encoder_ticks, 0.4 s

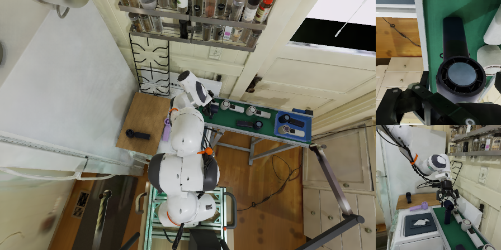R joints 14 14 -16 -116 -33 119 116, 561 -127 196, -9 -52 -85, 99 -17 -1, 86. Camera 132 -7 1152, 31 3 -95, 6 -100 -1
2211,2203,1863,725,1677,3406,3365,86

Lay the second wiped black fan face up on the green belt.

2216,2197,1860,720,1654,3395,3376,86
